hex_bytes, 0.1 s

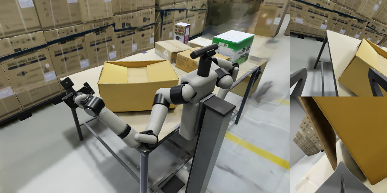R 277 821 1135, -99 -12 8, 0 58 81, 0. L -336 498 776, -43 16 89, 80 -40 45, 88. Camera 910, 0 56 83, 100 0 0

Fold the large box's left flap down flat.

7DB81B88F7B88087EDFFF800800800800800800002
